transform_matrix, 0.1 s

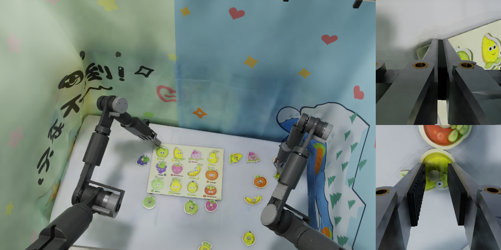R 526 -335 26, -11 -5 -99, 36 -93 1, 22. L 615 189 24, 0 -50 -87, -26 -84 48, 0. Camera -11 32 1316, 49 2 -87, 7 -100 1
right matrix: 0.927 0.358 -0.112 0.526 0.354 -0.934 -0.054 -0.335 -0.124 0.010 -0.992 0.026; gripper: 0.022
left matrix: 0.966 -0.257 0.002 0.615 -0.221 -0.837 -0.501 0.189 0.130 0.484 -0.865 0.024; gripper: 0.000

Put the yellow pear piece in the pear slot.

right matrix: 0.927 0.354 -0.121 0.525 0.350 -0.935 -0.051 -0.334 -0.131 0.005 -0.991 0.023; gripper: 0.024
